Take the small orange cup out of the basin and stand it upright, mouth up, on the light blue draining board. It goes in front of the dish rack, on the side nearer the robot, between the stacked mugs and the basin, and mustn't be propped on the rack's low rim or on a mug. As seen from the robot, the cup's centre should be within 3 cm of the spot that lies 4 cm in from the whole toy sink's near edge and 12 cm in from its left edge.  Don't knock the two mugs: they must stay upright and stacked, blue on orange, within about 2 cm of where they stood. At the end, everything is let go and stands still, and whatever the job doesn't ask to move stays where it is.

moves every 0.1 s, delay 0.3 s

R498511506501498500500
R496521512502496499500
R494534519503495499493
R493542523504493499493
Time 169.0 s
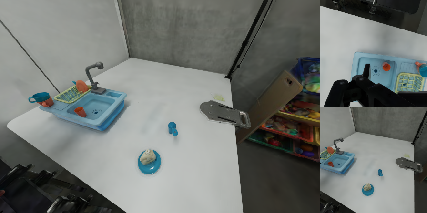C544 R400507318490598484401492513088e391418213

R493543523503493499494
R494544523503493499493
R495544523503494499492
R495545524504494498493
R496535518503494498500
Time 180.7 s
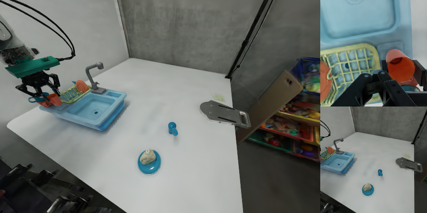C544 R369583351500600500457500410042e397438271

hold
hold
hold
R500503500
R500506500
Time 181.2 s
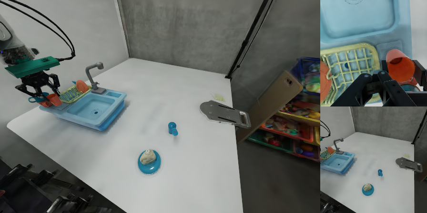C544 R368583351500600500456500410042e397438271

R500509500
R500508501
R501509502
R501509503
R501509504
R501508505
R502506506
R502505507
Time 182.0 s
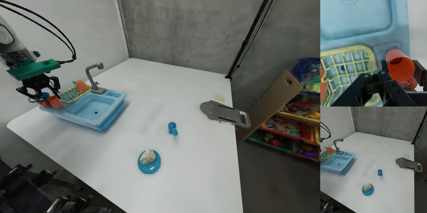C544 R368586350500600498456498410042e397439272

R502504507503500500490
R502503507503500500490
R502503506503500500490
R502503505
R501502503
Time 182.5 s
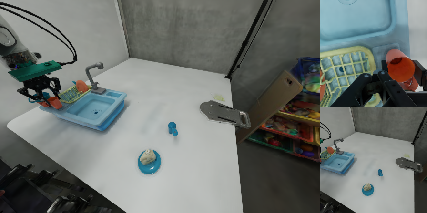C544 R368587350499600498456497410042e397440273

hold
hold
hold
hold
hold
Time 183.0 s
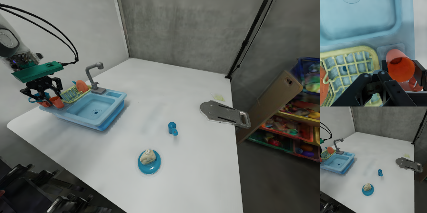C544 R369588351499600500456499410042e397440274

hold
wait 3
R500498500500501499523
R500497500500501499523
R500494500500500499523
R501491499500500500516
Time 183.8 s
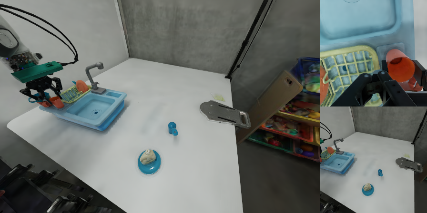C544 R368588351499600500456500410042e397440274

R502480498500500500508
R502469497
R501453496
R501440491
R501436488497499500500
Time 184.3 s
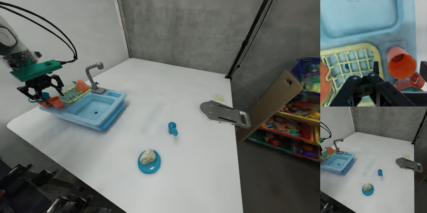C544 R368585353500600502456502410065e397438271

R503437486497498500500
R503457484496498500500
R503476483496497501500
R502492483496497501500
R502500484496497502500
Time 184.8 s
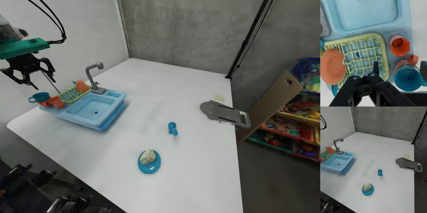C544 R368564355501600504454504411065e396432263

R501502486496498502500
R501500488496498502500
R501499490497498502500
R501497494
R500497496
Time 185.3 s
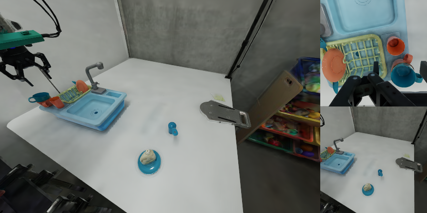C544 R368563353501600502455502411065e396429259

R500497498
R499498499
hold
hold
hold
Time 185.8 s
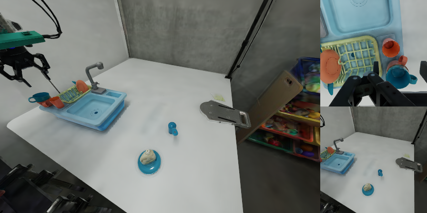C544 R368562351499600500456500410065e396429258

hold
hold
hold
hold
hold
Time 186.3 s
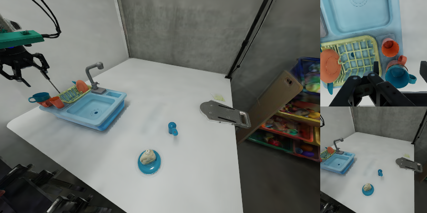C544 R368562351499600500456500410065e396429258

hold
hold
hold
hold
hold
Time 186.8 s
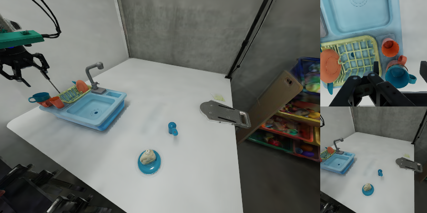C544 R368562351499600500456500410065e396429258

hold
hold
hold
hold
hold
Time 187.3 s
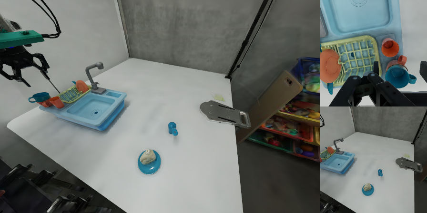C544 R368562351499600500456500410065e396429258

done
